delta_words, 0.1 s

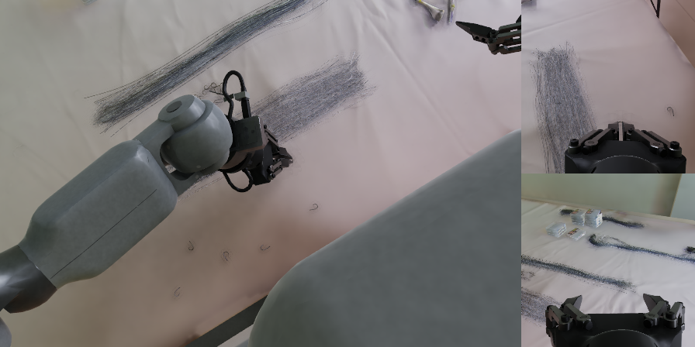R 307 865 401, -65 58 50, 60 -1 80, 89. L 47 1065 209, 49 87 8, 16 0 -99, 8. Camera 1091, 0 98 17, 100 0 0

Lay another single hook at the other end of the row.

L right 2 up 2 tipaway 0 close 2
